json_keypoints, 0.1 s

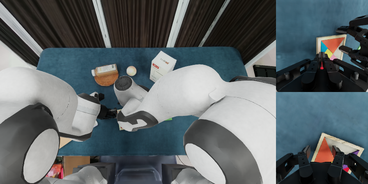R 375 58 24, -1 -4 -100, -84 -54 3, 54. L 327 131 29, 1 -60 -80, 20 -78 59, 2. Camera 123 11 856, 40 0 -92, 2 -100 0
{"right": {"points": [375.7, 62.7, 143.8, 406.1, 78.1, 22.9, 343.6, 38.4, 24.9]}, "left": {"points": [325.8, 203.7, 125.0, 329.4, 122.8, 35.8, 325.0, 139.8, 22.9]}}

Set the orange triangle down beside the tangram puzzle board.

{"right": {"points": [375.8, 62.6, 143.9, 406.0, 78.1, 23.0, 343.6, 38.5, 24.9]}, "left": {"points": [327.5, 203.2, 99.4, 327.2, 124.8, 8.0, 323.0, 140.8, -3.5]}}
